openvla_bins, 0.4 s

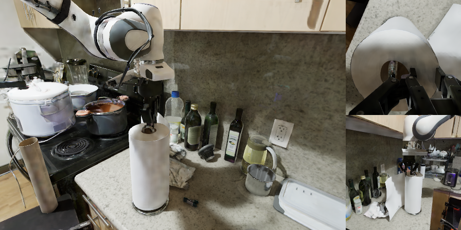R -69 37 613, -1 91 41, 19 -40 90, 30. Camera 576, 2 -91 -41

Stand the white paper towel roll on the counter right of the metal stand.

128 110 120 128 128 130 0
